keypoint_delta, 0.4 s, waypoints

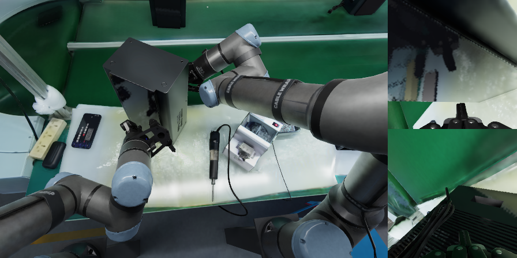R -39 593 478, -74 67 -10, 61 59 -54, 1. L -155 597 298, -18 65 73, 54 69 -48, 1. Camera 753, 4 89 45, 100 -5 0

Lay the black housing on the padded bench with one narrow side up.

R486503509504502489499497494 L495508498511493508515500503
